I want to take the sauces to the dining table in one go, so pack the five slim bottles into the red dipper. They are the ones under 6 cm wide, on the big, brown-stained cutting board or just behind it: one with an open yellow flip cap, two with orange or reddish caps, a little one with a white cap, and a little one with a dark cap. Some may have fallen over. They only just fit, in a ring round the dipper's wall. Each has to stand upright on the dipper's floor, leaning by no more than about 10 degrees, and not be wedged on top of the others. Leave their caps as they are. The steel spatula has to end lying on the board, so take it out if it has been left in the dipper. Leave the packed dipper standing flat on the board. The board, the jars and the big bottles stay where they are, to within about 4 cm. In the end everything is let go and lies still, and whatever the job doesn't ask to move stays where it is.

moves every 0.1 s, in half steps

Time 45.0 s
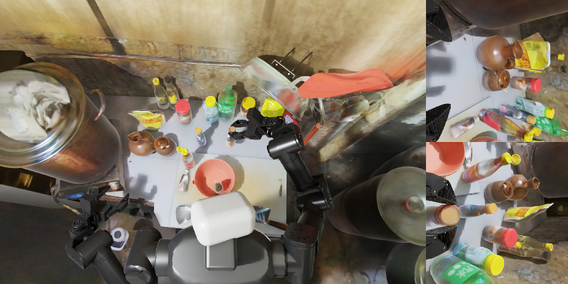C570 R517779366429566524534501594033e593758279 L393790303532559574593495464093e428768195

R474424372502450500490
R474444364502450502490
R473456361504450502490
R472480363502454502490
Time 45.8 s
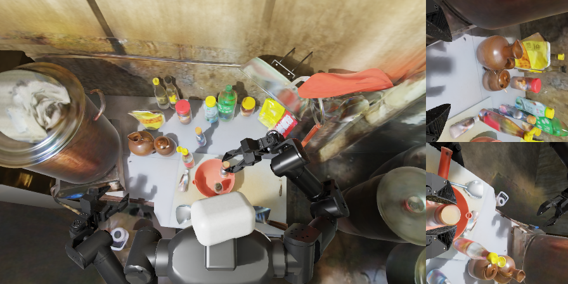C570 R508769320427565481475499597033e605755272 L393790303532559574593495464093e428768195

R497504490
R498496498
R496496498
R496494496
R496494496
R498494498
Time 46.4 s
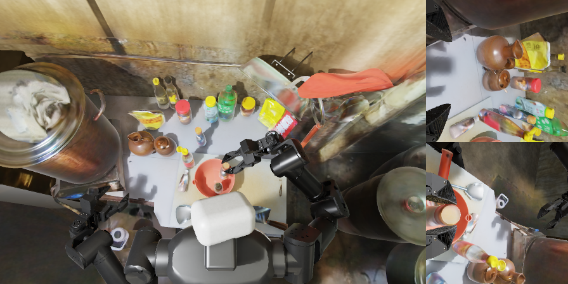C570 R508770319427565480473500596033e605755272 L393790303532559574593495464093e428768195

R498496500
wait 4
R500530500498500498490
R498560500496500498490
R498592496492500497490
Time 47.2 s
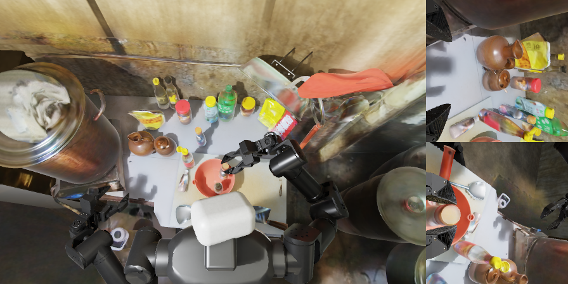C570 R508776319427565479473500596033e605756270 L393790303532559574593495464093e428768195

R499602492494500498490
R499590490
R499574488
R499556492
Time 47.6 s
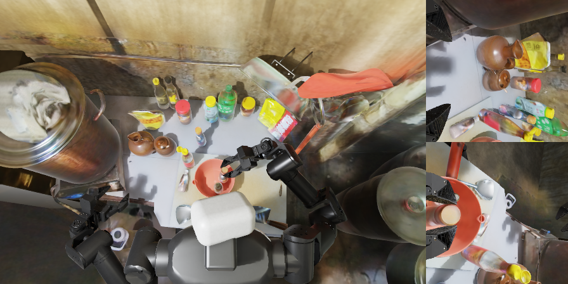C570 R507792319428566478473502596033e604760265 L393790303532559574593495464093e428768195

R499546492
R498532494
R500526494
R500516496
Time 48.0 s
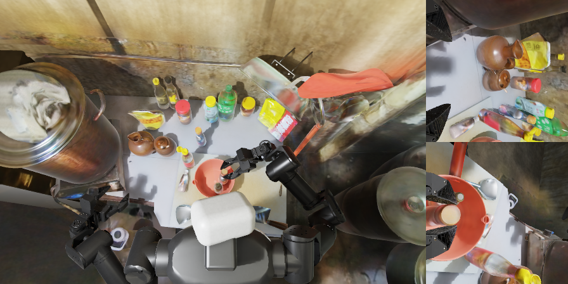C570 R507797318428566478473502596033e604761263 L393790303532559574593495464093e428768195

R500510496
R498504496
R498504496
R498504496
R498502498
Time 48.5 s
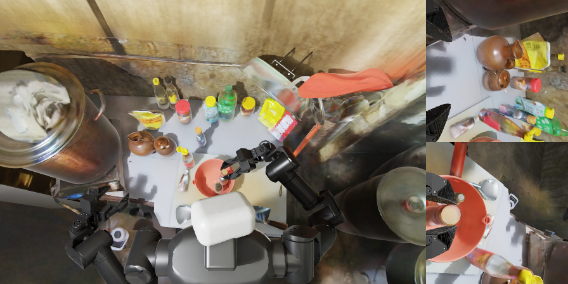C570 R507798318428566478473502596033e604761263 L393790303532559574593495464093e428768195

R500502498
hold
R500500500498500500517
R500500500498500500517
R500500500500500500515
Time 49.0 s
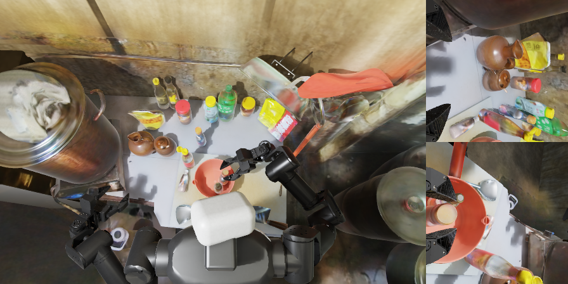C570 R507798317428565477473503596045e603761263 L393790303532559574593495464093e428768195

R502500500500500500507
hold
hold
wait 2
R516474505 L521496514502512500500
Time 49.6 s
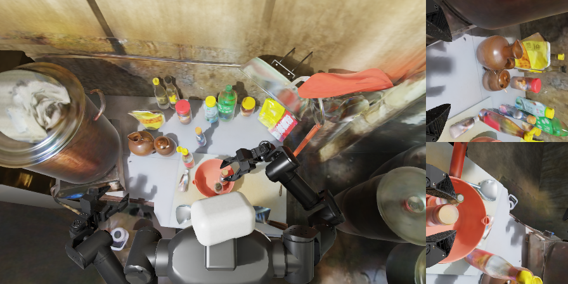C570 R508797317428565477472504596049e604761263 L394790303533559574593495462093e427768195

R529448510500502498500 L540492525506522500500
R566428529504518498510 L580484550508530499492
R593424537506534498510 L607478567508534497492e454496521
R617450537507540490516 L629472574510540497486e444496530
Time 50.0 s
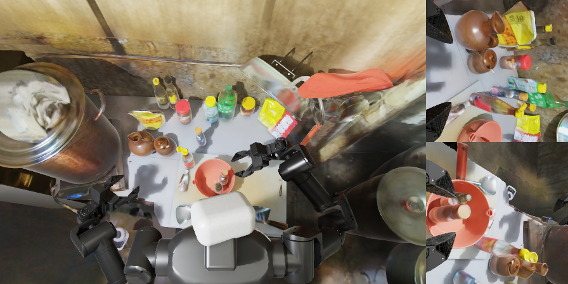C570 R522785323427567489488503599057e612755259 L410787313549554568583497444087e421768199

R622474532507536487511 L629476568510542499489
R593490521503526486510 L633478567510538497490
R563498513501518490506 L637478565508534497494
R526498504502508496500e505500486 L632486560506530496494
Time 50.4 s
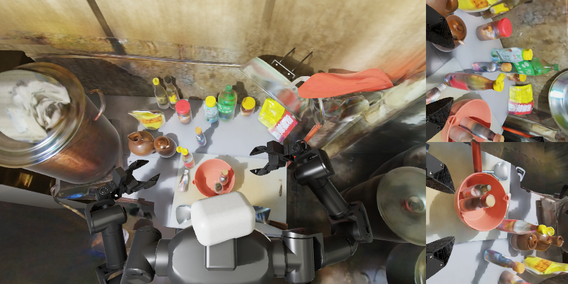C570 R539783327431573503505500600069e620750252 L436783326565550558567499426076e413770210

R510500501e498506494 L626490558506528498500
L591502543504520498500
L562508531502514498500
L527510516500506498500
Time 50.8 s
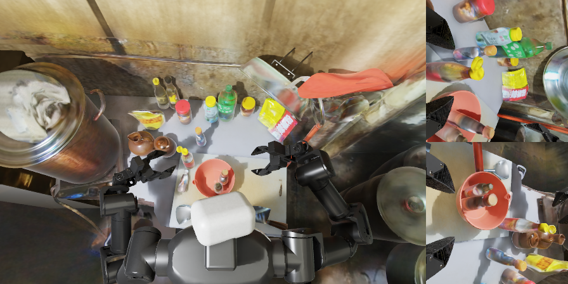C570 R539783327432573504506500600069e620750251 L451783334572548551557500418073e410772220

L510502507
hold
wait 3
L517512511500500502492
L534524523500500502492
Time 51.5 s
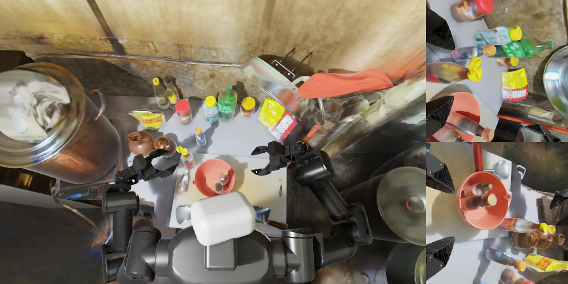C570 R539783327432573504505500600069e619750251 L453784335572548550557500418072e411773222

L554532532500502500484
L561536539500502500488
L552530530500502498488
L540522521500502498493
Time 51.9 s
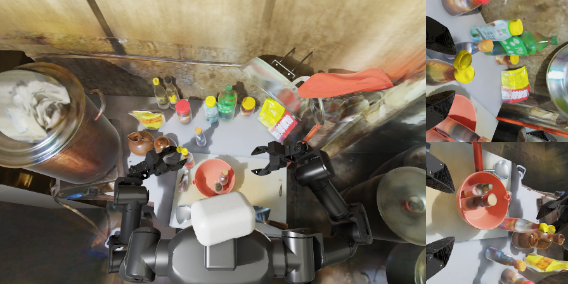C570 R539783327432573504505500600069e619750251 L464791343572548550556501417055e413775228

L523514516500500500494
L517508511
L508504507500500500460
L504504502500500500460
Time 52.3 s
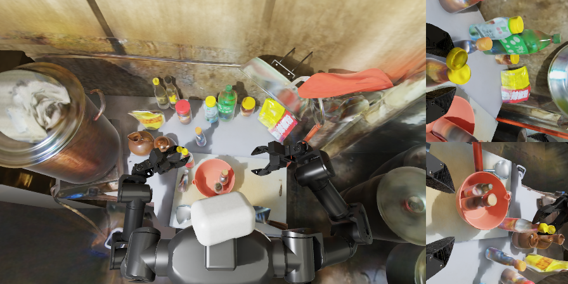C570 R539783327432573504505500600069e619750251 L467793344573548550556500417037e415776230

L500502500502500500460
L500500500500500500472
L498500500500498500471
L498500500500498500471
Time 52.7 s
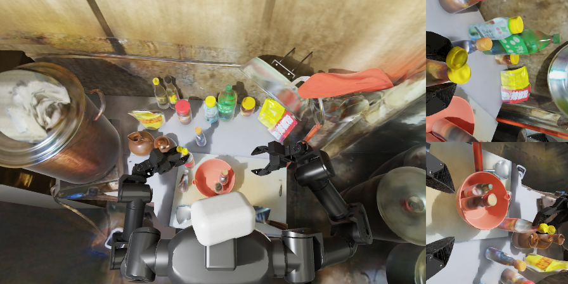C570 R539783327432573504505500600069e619750251 L467793344573547550556501417030e415776230

hold
hold
hold
L500474500500504500490
L500446500500506500490
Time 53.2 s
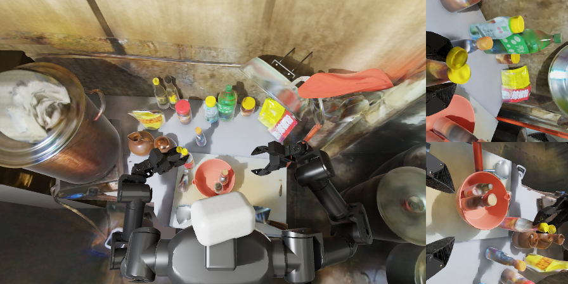C570 R539783327432573504505500600069e619750251 L466792344573548549556500417030e414776230

L513398507504518500490
L525368510504528500490
L548362504506534500490
L565372493506536500490
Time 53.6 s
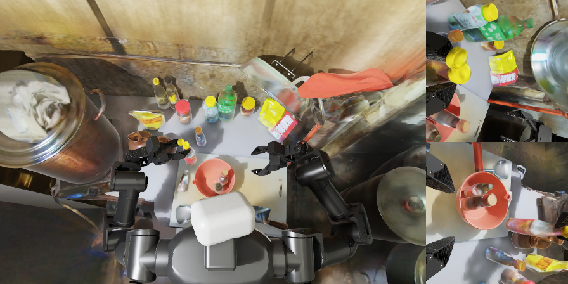C570 R539783327432573504505500600069e619750251 L473769343581548534539499408030e407771249

L595412465504538500490
L612442451504536500490
L617482439502532500490
L609502440502526500490
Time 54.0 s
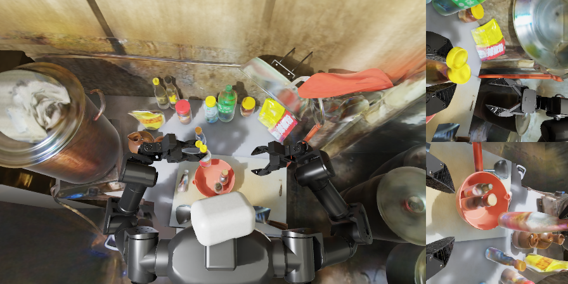C570 R539783327432573504505500600069e619750251 L493761334586548516518500402030e408768261

L576518456500518500490
L548522472502514500490
L519514489502508500490
L508506495
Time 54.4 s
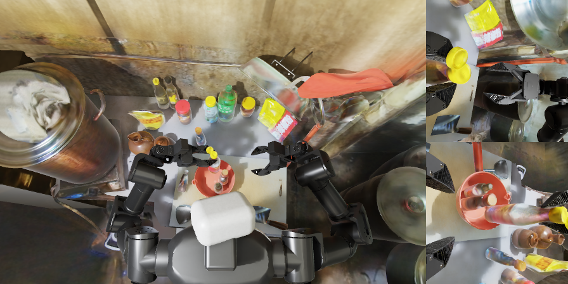C570 R539783327432573504505500600069e619750251 L501764330587548509510501401030e411769262

hold
L502496498
L502494498
L502494498
L502496500
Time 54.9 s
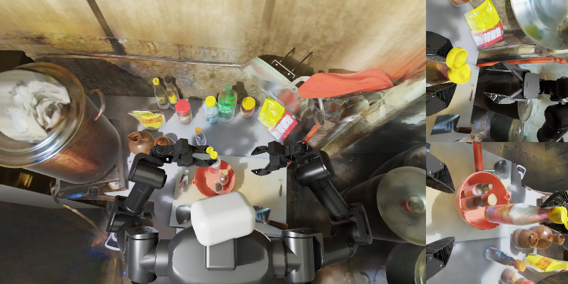C570 R539783327432573504505500600069e619750251 L502764329587548509510500400030e411769262

hold
hold
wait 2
L500530498
L500560498
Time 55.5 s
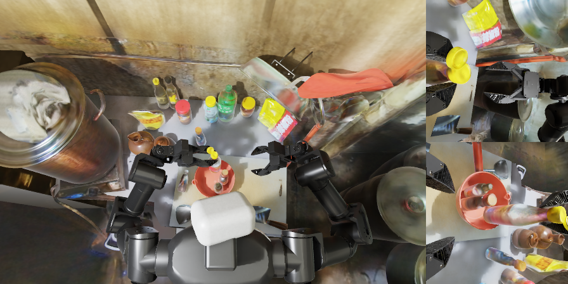C570 R539783327432573504505500600069e619750251 L502766329588547509509502400030e411770260

L500594498
L500604496
L500594494
L500576494
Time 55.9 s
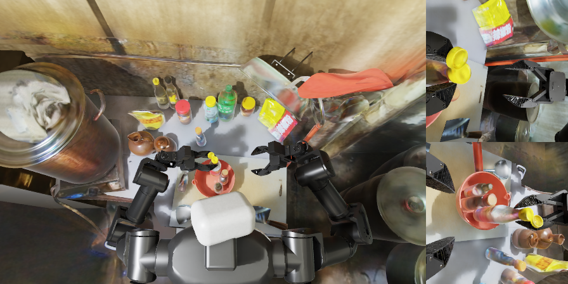C570 R539783327432573504505500600069e619750251 L502784329587548509509502400030e411773251

L500554498
L498544498
L498532500
L498526500
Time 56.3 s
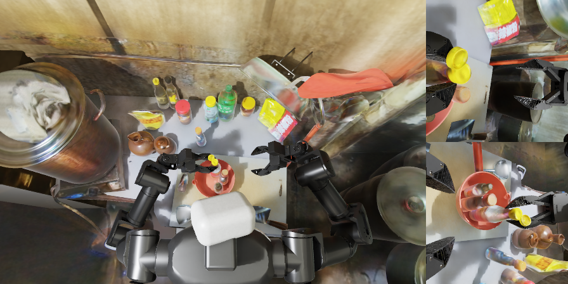C570 R539783327432573504505500600069e619750251 L502791329587548509509501400030e411774248

L500514500
L500508498
hold
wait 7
L498502500498498500517
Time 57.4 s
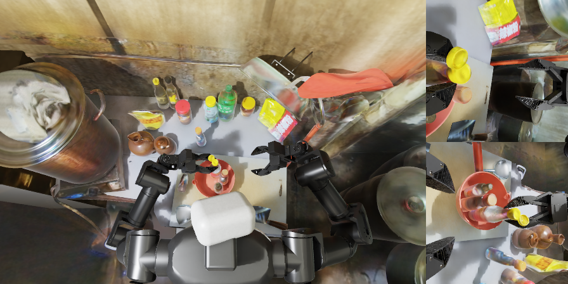C570 R539783327432573504505500600069e619750251 L502792329587548509510501400030e412774247

L498502500498498500517
L500502500500500500515
L500498502502500500508
hold
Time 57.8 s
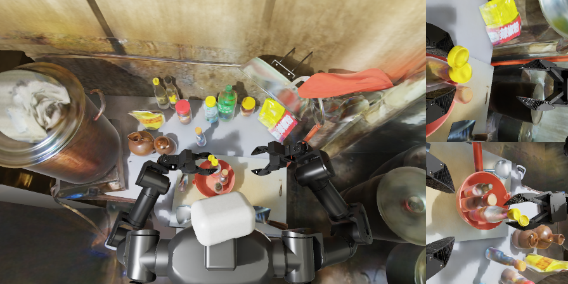C570 R539783327432573504505500600069e619750251 L502793329587548509510501401045e411774246

hold
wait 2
L476484498
L450472496
L417458512500492506500
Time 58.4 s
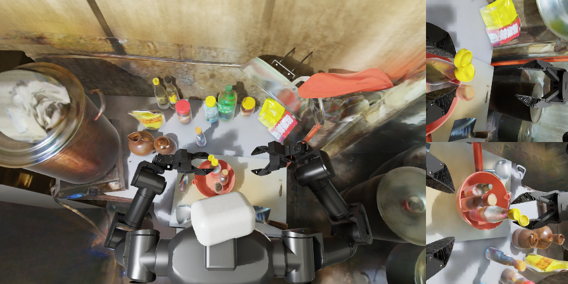C570 R539783327432573504505500600069e619750251 L496789329587548510511500401046e409772246

L398452526499486510500
L412460575499478512510
L431478613499474514510
L451490635499468512514
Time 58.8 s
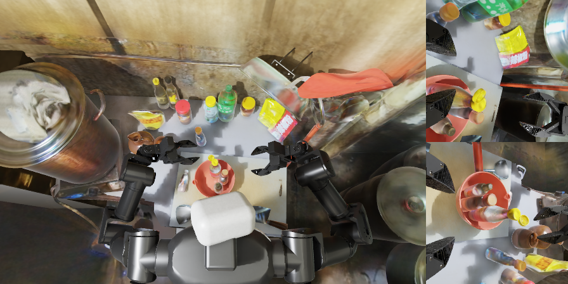C570 R539783327432573504505500600069e619750251 L479783345580556523527500404054e405768254

L461500637497464508510
L478514625495466510513
L485524615493470513509
L502528576495482510508
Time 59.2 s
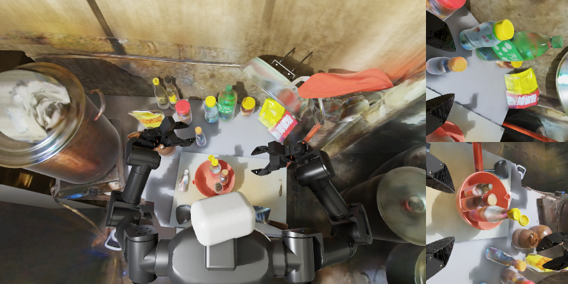C570 R539783327432573504505500600069e619750251 L474786367569562537547500412066e410766268

L513528545495488508505
L511520517496494504500
L508506505
hold
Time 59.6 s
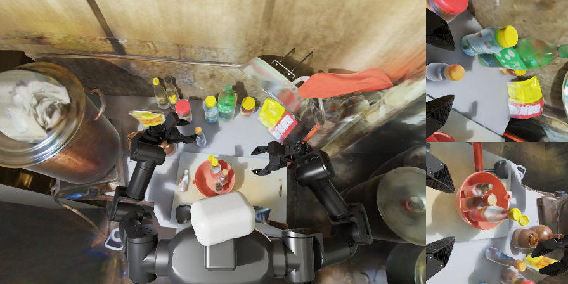C570 R539783327432573504505500600069e619750251 L475790373565565540552500415070e414766272

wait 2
L513524507500502500495
L525546514502502498495
L529556512500500498491
L525554510498500500493
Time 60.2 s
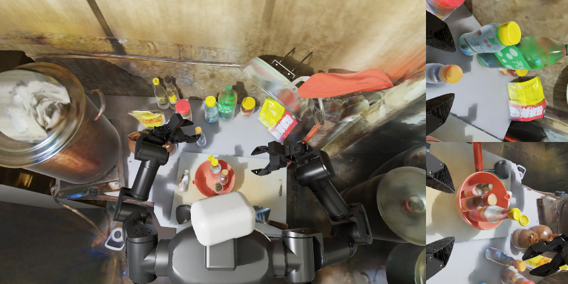C570 R539783327432573504505500600069e619750251 L479797376565564540552501414064e417768271

L519538508498500500494
L512526505
L506512502500500500460
L502506500500502500460
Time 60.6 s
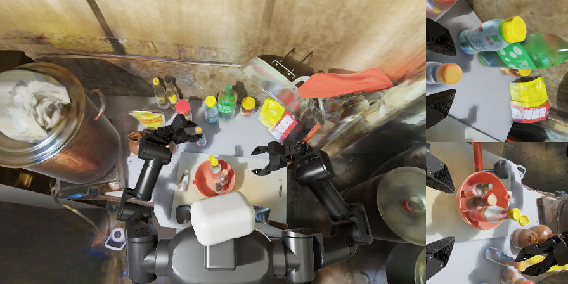C570 R539783327432573504505500600069e619750251 L481801377565564540552501414044e420768272

L502502498500502500460
L500502498498500502465
L500502498498500502468
L500502498500500500468
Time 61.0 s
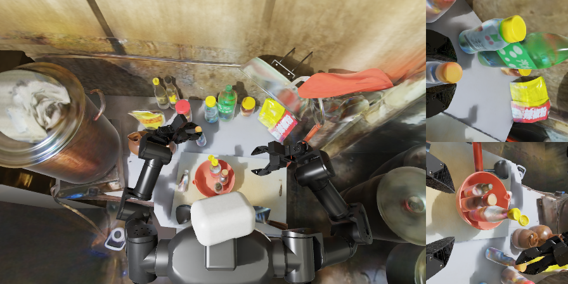C570 R539783327432573504505500600069e619750251 L481801377565565540551501414033e420768272

L500502498500500500468
hold
hold
hold
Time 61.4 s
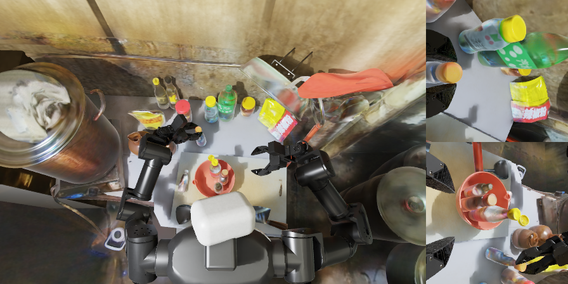C570 R539783327432573504505500600069e619750251 L481802377565564540551501414033e419768272

L500474498500504500490
L500446498500510500490
L500410472502524500490
L500388446504536500490
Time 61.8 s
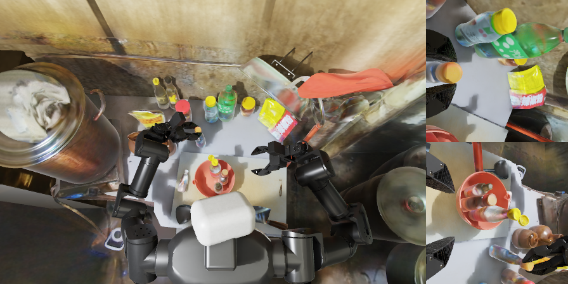C570 R539783327432573504505500600069e619750251 L481791371570565530541498409033e415764275

L498388422504540500490
L495394411506540500490
L498408400506542500490
L496418391506544500490
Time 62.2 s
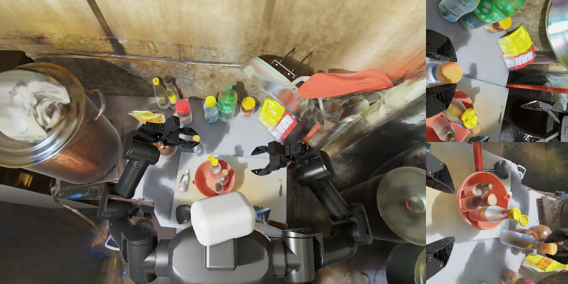C570 R539783327432573504505500600069e619750251 L481773351575565508511499401033e404758274

L501438382504546500490
L506454376504546500490
L519482381502540500490
L528502394502534498490e466486473
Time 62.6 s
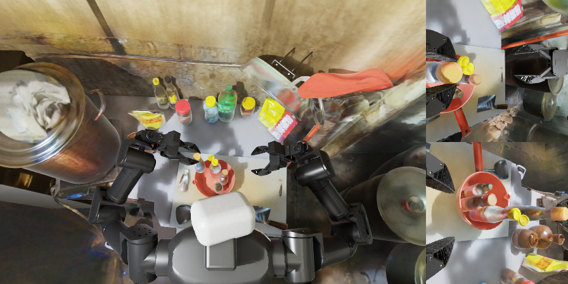C570 R539783327432573504505500600069e619750251 L483766329575565488484500401033e398755270

L526518426500528498490e469480482
L511526457502522502490
L505514482502512500490
L502502494
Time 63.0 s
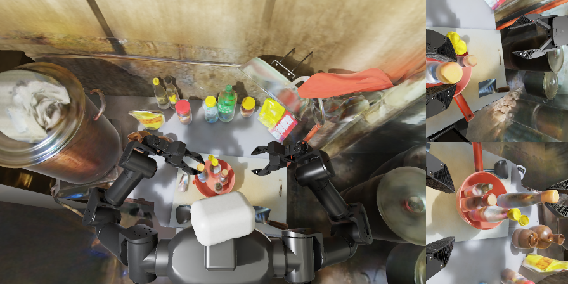C570 R539783327432573504505500600069e619750251 L487770318572565477469500405033e395753267

hold
L500496502
L500496502
L500496500
L500496500
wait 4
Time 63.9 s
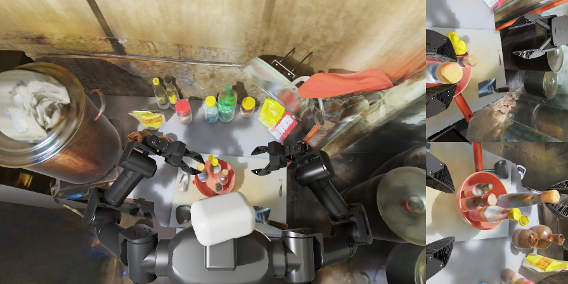C570 R539783327432573504505500600069e619750251 L487770318573565477469501405033e395754267

L504530502
L508560503
L510590503
L510598503e505516482
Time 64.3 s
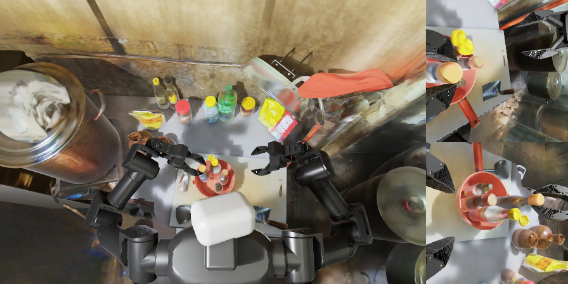C570 R539783327432573504505500600069e619750251 L488782319573565478469502405033e396756264

L508586503e505512486
L502572502
L502554502
L502542500
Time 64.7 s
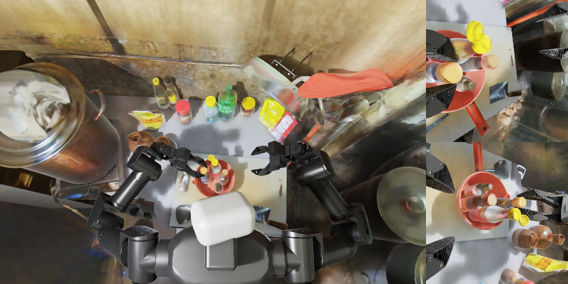C570 R539783327432573504505500600069e619750251 L489794320573565477469501405033e397758262

L502530500
L502524500
L502514500
L502506500
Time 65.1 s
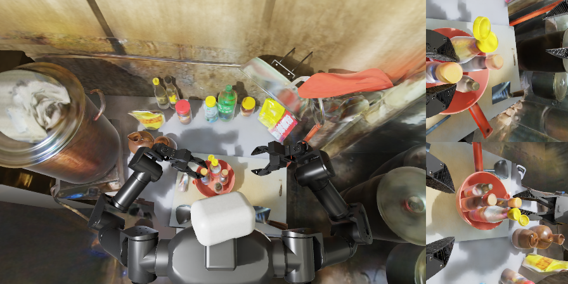C570 R539783327432573504505500600069e619750251 L489798320573565477469501405033e397759262

hold
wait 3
L500502502500498502517
L500502502500498502517
L500502500500500502515
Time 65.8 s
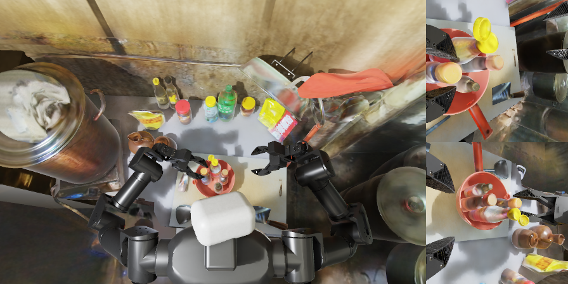C570 R539783327432573504505500600069e619750251 L489798320572565477469501405045e397759262

L500500500500500500507
hold
hold
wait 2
L486474503502504502500
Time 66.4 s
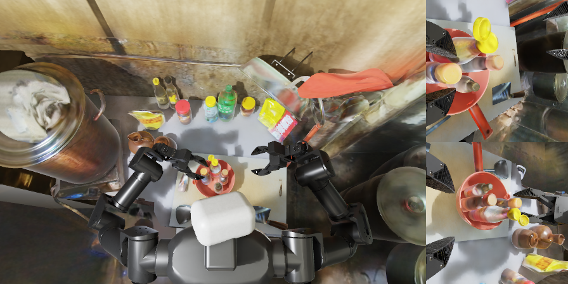C570 R539783327432573504505500600069e619750251 L489798320572565477469500405048e397759263

L471450508502510504500
L458444523506534504500
L453454530508556507500
L455478541506564506500e546460606
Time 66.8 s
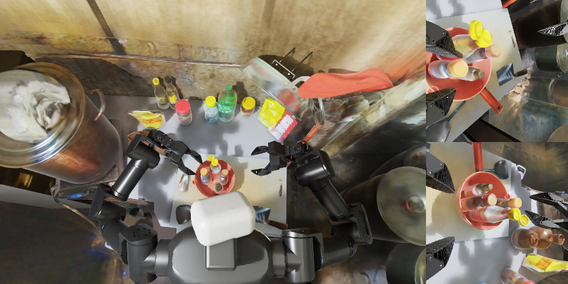C570 R539783327432573504505500600069e619750251 L480788322560568459442502418048e400753274

L459494543506568502500e537416621
L452514544506568504500
L438528545509568511500
L430558543521568514506
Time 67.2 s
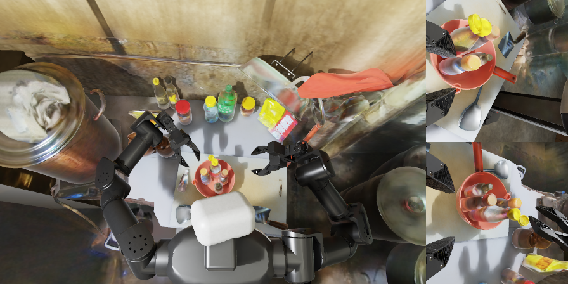C570 R539783327432573504505500600069e619750251 L475790328539570440413506451049e409736295

L416582546533574517506e625416594
L419610538545572518506e609458563
L430628529553570518500e580486534
L453622508545560512500
